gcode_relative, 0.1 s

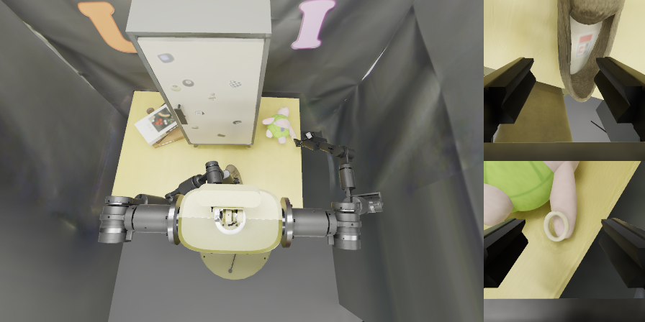R 552 -401 84, 54 34 -77, 53 -85 -1, 63. L 206 30 134, -10 -20 -98, 40 -91 14, 53. Camera -47 -27 1421, 31 -1 -95, 2 -100 1

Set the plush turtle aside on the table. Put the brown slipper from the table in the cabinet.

T1 G91 G1 X1.8 Y1.7 Z-4.6 A0.0 B0.0 C0.0 S63.6
T2 G91 G1 X-2.3 Y-2.0 Z-4.7 A0.0 B0.0 C0.0 S53.0
